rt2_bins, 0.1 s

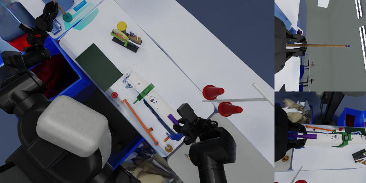R 332 -294 247, -17 20 -97, 98 -3 -18, 23. L 326 660 187, 95 14 29, 14 -99 1, 14. Camera 263 -78 1104, 5 5 -100, 71 -70 0

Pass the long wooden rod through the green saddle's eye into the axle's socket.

0 128 128 128 128 128 128 255 128 129 132 128 128 129 255
